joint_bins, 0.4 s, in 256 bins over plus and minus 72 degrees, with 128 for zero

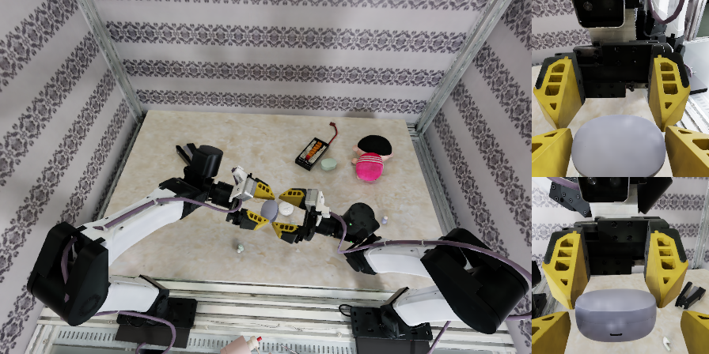R joints 38 83 19 72 -40 4, 208 -5 222, 21 97 10, 98 -21 2, 71. L joints -24 78 48 -9 70 38, 207 26 230, -17 -96 -23, -98 18 -2, 58. Camera -122 17 837, 57 2 -82, 5 -100 1

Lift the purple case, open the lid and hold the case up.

128 129 128 129 128 128 192 128 128 128 128 128 128 149
